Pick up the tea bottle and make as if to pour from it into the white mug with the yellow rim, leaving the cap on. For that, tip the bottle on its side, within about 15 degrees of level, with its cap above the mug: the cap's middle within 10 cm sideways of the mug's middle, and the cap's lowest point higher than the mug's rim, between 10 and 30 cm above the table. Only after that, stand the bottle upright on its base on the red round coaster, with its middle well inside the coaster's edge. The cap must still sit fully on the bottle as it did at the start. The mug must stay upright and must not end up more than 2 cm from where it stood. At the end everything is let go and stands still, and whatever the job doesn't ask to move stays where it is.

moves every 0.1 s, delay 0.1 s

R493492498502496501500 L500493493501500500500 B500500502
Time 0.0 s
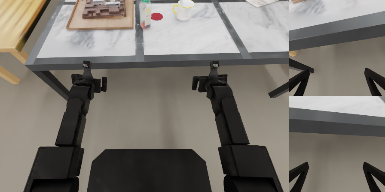C562 R575632348508554584599487499099e580607230 L437631347491555583598518499100e431607230

R486483495504493502500 L501484486503501500500
R476469490507488503500 L502471472506502500500
R466459486510483504500 L500463461507502500500
R460450485512481505500 L496453455509501500500
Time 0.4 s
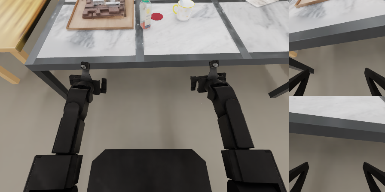C562 R568625346495550587599490512099e582607228 L439625341492551585599517499100e430607223

R458446484511480506500 L496446455510502501500
R457444484511480506500 L497444454511502501500
R458445483512480507500 L498444453511502501500
R460450483510481507500 L499449455509502501500
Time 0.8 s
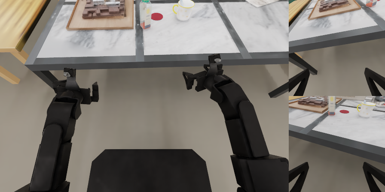C562 R550606340465535587592496539099e588605225 L438607323494541591599517499100e428604205

R464455485508483507500 L499451459509502501500
R473464490506487506500 L499462470507502501500
R482472495505492503500 L499474478505501501500
R491485497503496502500 L499486489
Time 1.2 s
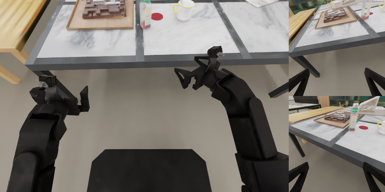C562 R537592335444524580582500557099e590604227 L438592310495533594598517499100e426600191

R495492498 L499493495
R499495500 L499497498
R498495499 L499497498
R499496500 L499497498
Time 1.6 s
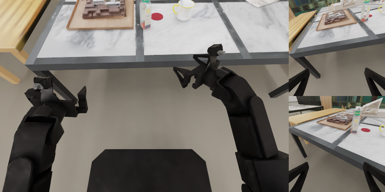C562 R536590334442522579581501559099e591604228 L438590308495532595598517500100e426599190

R499496500 L499497498
R500497500 L500498498
R500498500
hold
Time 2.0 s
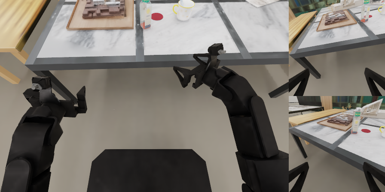C562 R536589334442521578580500560099e591604228 L438590308495531595598518500100e425598189

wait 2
B505501500
B510501500
B515502500
B519503500
B520503500
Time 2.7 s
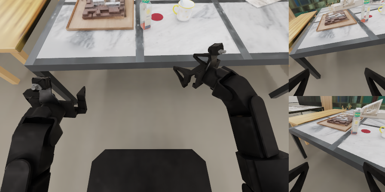C562 R536589334442521578580500560099e591604229 L437590308495531595598518499100e425598190

B521504500
B520504500
B520504500
B520504500
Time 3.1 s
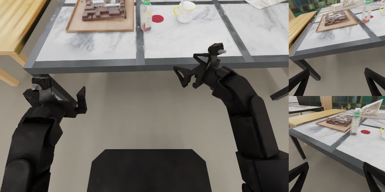C561 R534593336441521578580500560099e590608231 L436594308494531595598518501100e425603190

B521503500
B521503500
B521503500
B521504500
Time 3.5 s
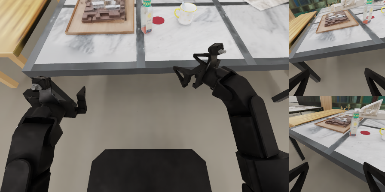C561 R537588336442521578580500560099e592603231 L438589310495531595598518500100e426597191

B521504500
B520504500
B520504500
B520503500
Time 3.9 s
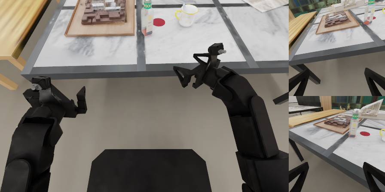C562 R535592333443521579581500559099e589607227 L436593307496531595598518499100e423602189

B521503500
B521503500
B521504500
B521504500
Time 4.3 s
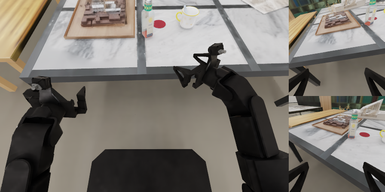C561 R537588337442521579581500559099e592602231 L439589311495531595598518499100e426597193

B521504500
B521504500
B520503500
B520503500
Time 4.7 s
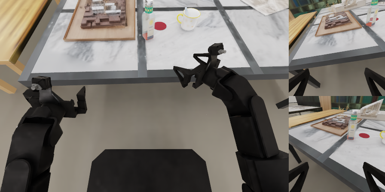C561 R537586334441521578580500560099e592601229 L438587307494531595598518500100e427596189

B520503500
B520504500
B521504501
B521504500
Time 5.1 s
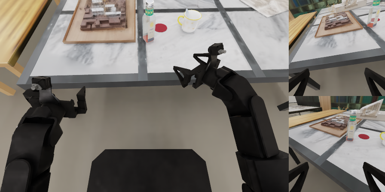C562 R536588336442521579580500559099e591603230 L437589309495531595598518499100e425598191

B521504500
B521503500
B521503500
B521503500
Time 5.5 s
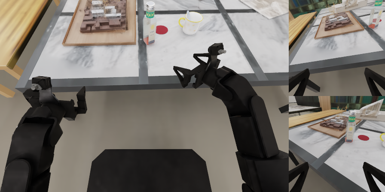C561 R537586335442521578580500559099e591601229 L438587308495531595598518499100e426596190

B520504500
B520504500
B520504500
B520504500
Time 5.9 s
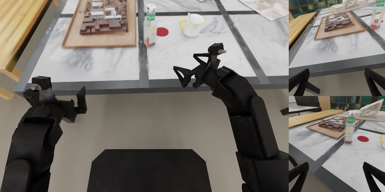C562 R535590333442521578580500560099e590605227 L437591306495531595598518499100e425600188

B521503500
B521503500
B521503500
B521504500
